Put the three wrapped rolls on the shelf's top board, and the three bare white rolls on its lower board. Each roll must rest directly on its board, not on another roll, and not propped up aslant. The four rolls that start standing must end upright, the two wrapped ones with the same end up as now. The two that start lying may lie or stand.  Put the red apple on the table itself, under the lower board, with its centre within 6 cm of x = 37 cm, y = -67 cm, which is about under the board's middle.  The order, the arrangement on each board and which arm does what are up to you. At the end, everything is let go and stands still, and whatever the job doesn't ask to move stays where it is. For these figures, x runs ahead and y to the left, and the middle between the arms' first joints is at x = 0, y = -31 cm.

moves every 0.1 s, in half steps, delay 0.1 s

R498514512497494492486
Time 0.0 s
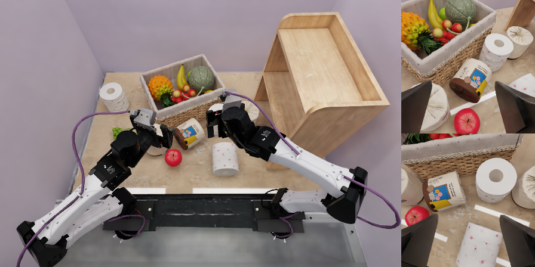C561 R513673360468548581594510532085 L466670356544517588590489458084

R497528528494486486486
R494554551489472474490
R494568569485460468500
R487566577485448472500
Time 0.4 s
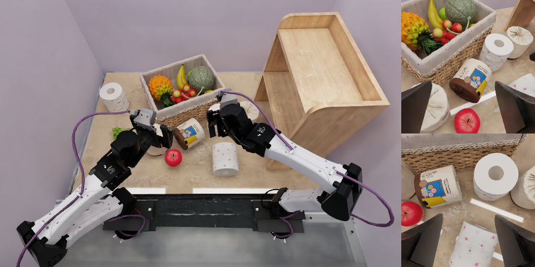C561 R514680364468556576593504536071 L466670356544517588590489458084

R480556578489438478500
R477536569494438490500
R477524562499442497500
R475508552502450505500
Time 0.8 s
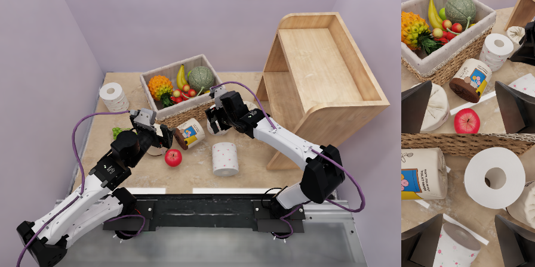C561 R516696375463571560583497555071 L466670356544517588590489458084

R476498546504456509500
R478490543508462511500
R482488538510468512500
R483480529511476510500
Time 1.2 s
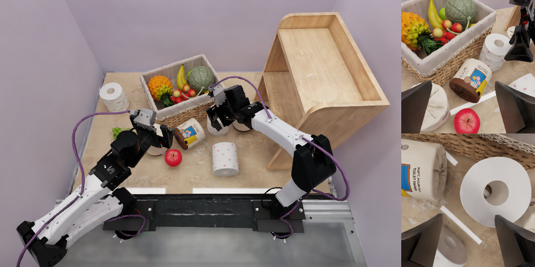C561 R516701380453573549573501569071 L466670356544517588590489458084

R481474524511484510500
R481468519511490508500
R483468520511492508500
R485470519510494507500
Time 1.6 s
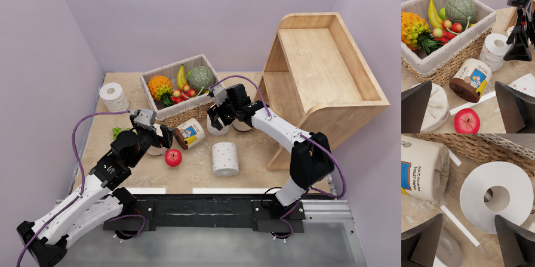C561 R515702381449572546568502573071 L466670356544517588590489458084

R487470520510494507500
R488474519509496505500
R494486512505498503500
R498498504
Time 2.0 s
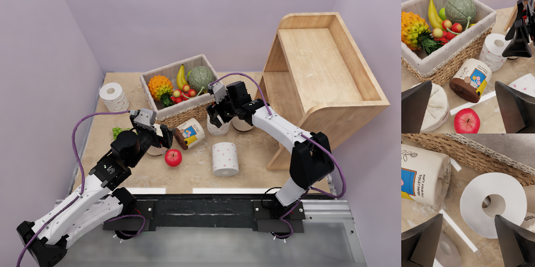C561 R514698383445569548566501575071 L466670356544517588590489458084

hold
R503504499
R503504499
R503504499
R503504499
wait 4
R498520504
R497536510
R493552514
R490562515
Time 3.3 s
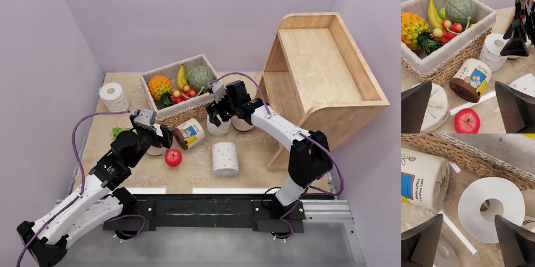C561 R513700385445568548566500575071 L466670356544517588590489458084

R487558511
R486546511
R486536509
R487532507
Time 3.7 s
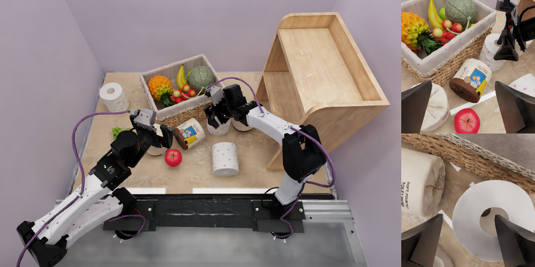C561 R512708387445569547566501575071 L466670356544517588590489458084

R493526501
R497522496
R500520491
R501518489
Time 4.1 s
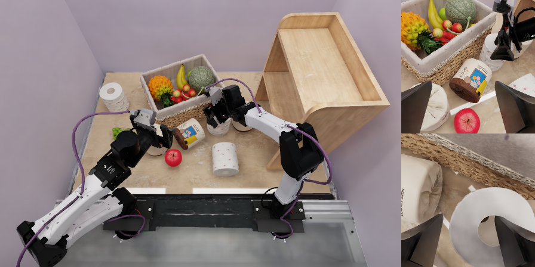C561 R511709389445568549566500575071 L466670356544517588590489458084

R501518489
R501518489
R503516490
R503514490
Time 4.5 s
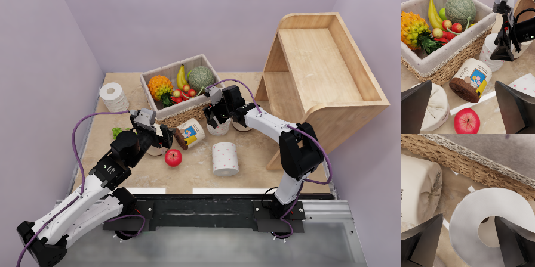C561 R511710389445567549566500575071 L466670356544517588590489458084

R503512490
R502510492
R502508492
R502508492
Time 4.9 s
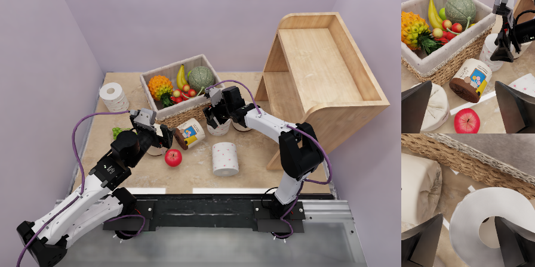C561 R511710389445567549566500575071 L466670356544517588590489458084

R501508494
R501506494
R501506494
R501506494
R501506494
R501506494
R501506494
R503506495
R503506495
R503504495
R502504496
R502504496
R502504496
R502504496
R502504496
R502504496
R502502496
hold
R501502498500500500460 L485500517493488501485
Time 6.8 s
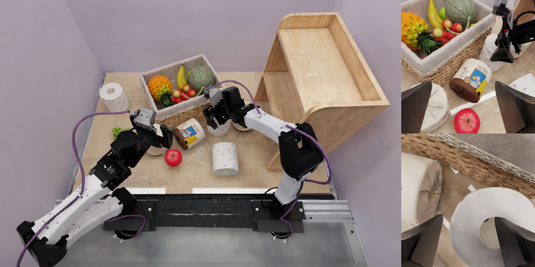C561 R511711389445568549567500575071 L466670356544517588590489458084

R501502498500500500460 L466502534487476502485
R499502497499500502460 L441502557478458502489
R500502500501500498463 L420486576475442500500
R502502501501498498466 L405474583475432496500
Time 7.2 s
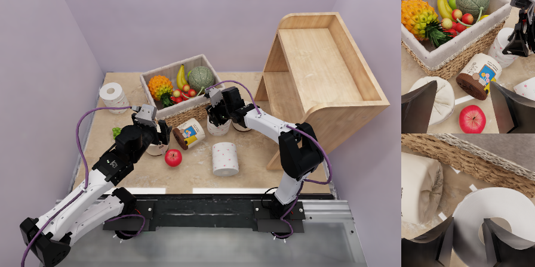C561 R511711388445568549567501574035 L462674362533527590594489469070

R502502501501498498467 L396476583475428496500
R502502501501498498467 L389488580475426496500
R502502501 L384490575474426498500
R502484501 L379496577476426499500
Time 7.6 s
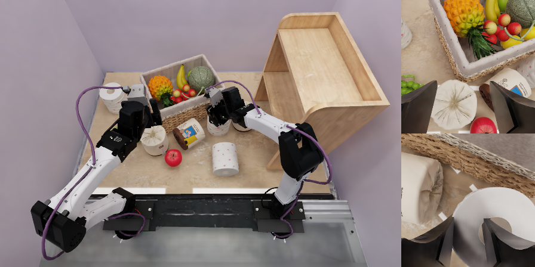C561 R511711388445568549567501574035 L448675376501542591599488504070

R502466501 L375502579475426500500
R499442497 L372516578475428500500
R498422495502500501490 L370522577474430502500
R494406490503502504468 L369526574477434501500
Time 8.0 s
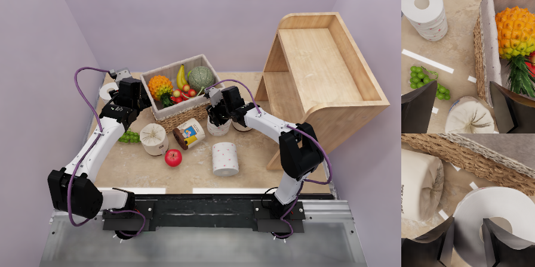C561 R511710387447571546567502574033 L430679391471556578591492540070

R492392489507506508470 L369528574479436501500
R486372493511508513470 L378526565486442502500
R481356501519510516470 L387524556488448501500
R479340514526512520490 L405516543493458501500
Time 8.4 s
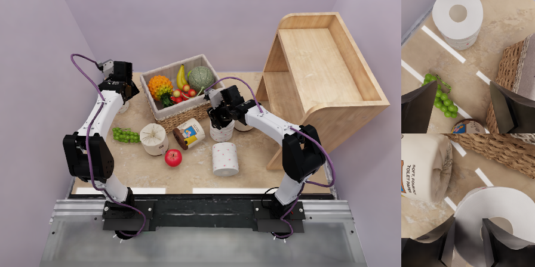C561 R513709379451578538567507574032 L411688404452565558576498565070

R478330525531514523490 L418506536496464503500
R479326527534518525490 L432500528498470504500
R481326528535520523490 L441498523500474504500
R483324527534522525490 L445498519500476504500
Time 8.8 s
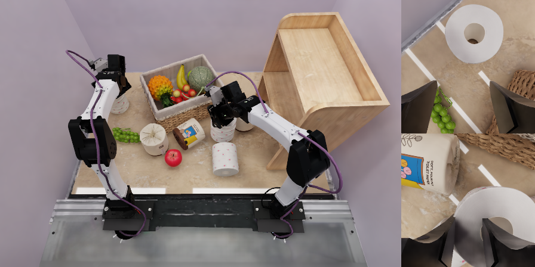C561 R513700376452579538570509570032 L401693411445568547565500576070

R485320528534526525490 L447498515500478504500
R491306529535534527490 L450496514500480504500
R496296529537542528490 L451494515502480505500
R511292540542554524490 L452494514502482505500
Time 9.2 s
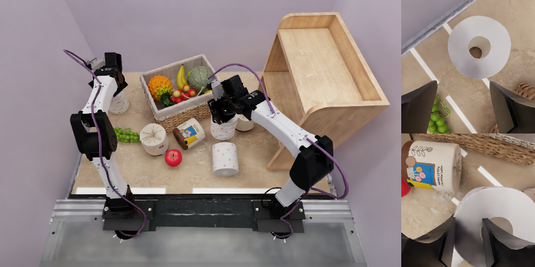C561 R513688375455578544577509563032 L395696415442570542559501580070

R526294550545564517490 L452494514502482505500
R545310569552572504490 L453494512502482505500
R559330582555576495490 L453494512502482505500
R565362597555576481490 L463490506502486505500
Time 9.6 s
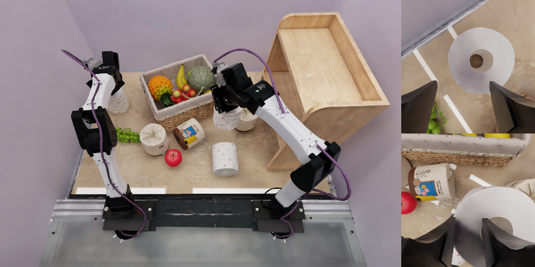C561 R516669378468572561590502544032 L391699418440570539555500584070

R569388606554576474490 L470486500501488507500
R567398605554574470490 L478480495501492507500
R565394601559572470490 L481476497503492508500
R558388593564570477490 L481476497503492508500
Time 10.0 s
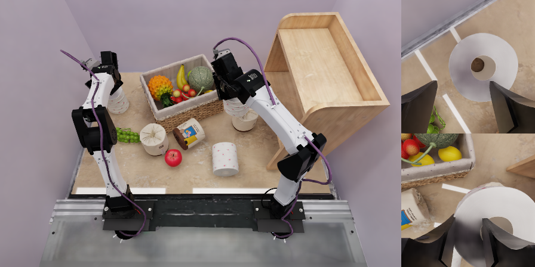C561 R524664390502567574596479516032 L389700418440571537553500585070

R552386586567568480490 L481476497503492508500
R544390577568566490490 L483480498502494505500
R536390573572564497490 L486488497501496503500
R532396560568558504490 L491496495
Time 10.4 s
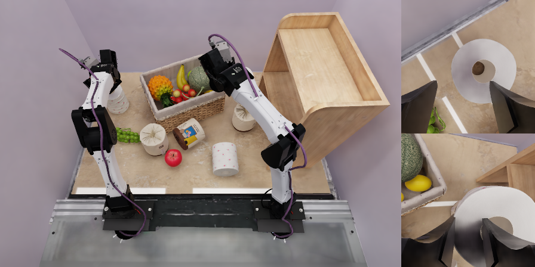C561 R528661402531552580592462489032 L387698419437568537551500586070

R526398550567552510490 L497502496
R518398534561540513490
R519400519553530516490 L504502502
R517402511546522515490 L504502502
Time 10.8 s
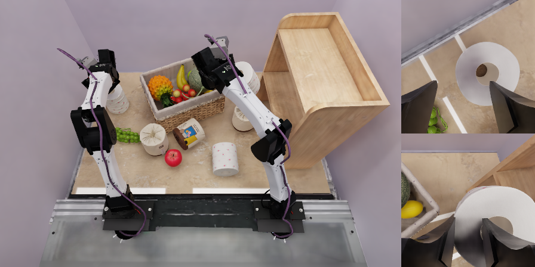C561 R530660409546540579587460470032 L386697418436568536550501587070

R513404509544518516490 L504502502
R511406508541516517490 L504502502
R510408507541514517490 L504502502
R508416506537512515490 L504502502
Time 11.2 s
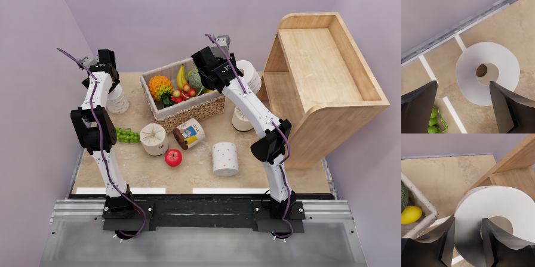C561 R531657409548536580586463465032 L386697418436568536550501587070

R506438505528510510490 L504502502
R507450499520506508490 L504502502
R508460497514504507490 L504502502
R507468495511502506490
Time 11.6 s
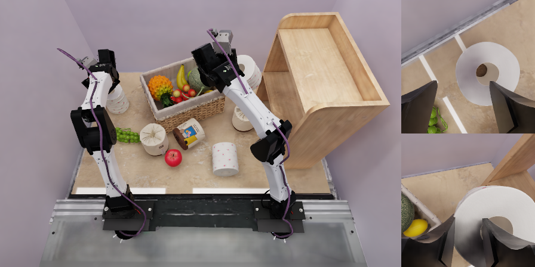C561 R531652411551529581585470457032 L386697418436568536550501587070

R505480496
R502494496
R497508501
R495520504493498496490
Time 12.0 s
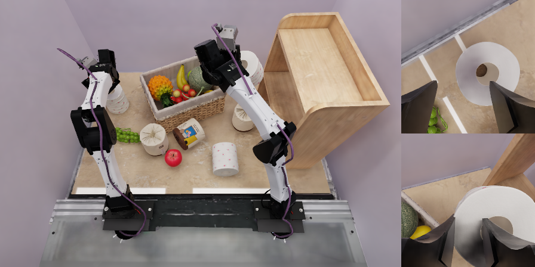C561 R532646410551525582586476454032 L386697418436568536550501587070

R494524503491498495490
R494522503491498495490
R494522503491498495490
R493520505493498496490
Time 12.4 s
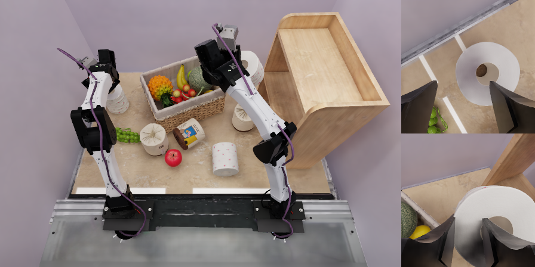C561 R533646410551525582585476454032 L386697418436568536550501587070

R492520507494498499490
R493518505
R495510504
hold
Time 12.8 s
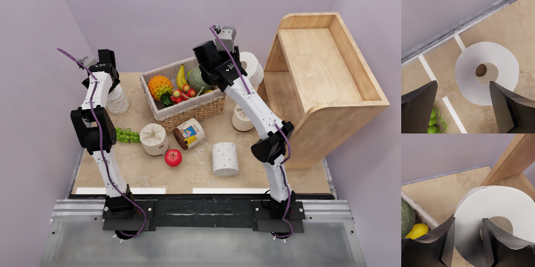C561 R532648410552527581585472455032 L386697418437568536550501586070

hold
R500496500
R500496500
R500496500
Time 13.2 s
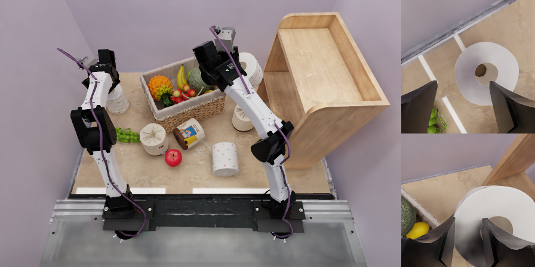C561 R532649410551528581585473456032 L386697418437568536550501586070

R503494499
R503496499
hold
hold
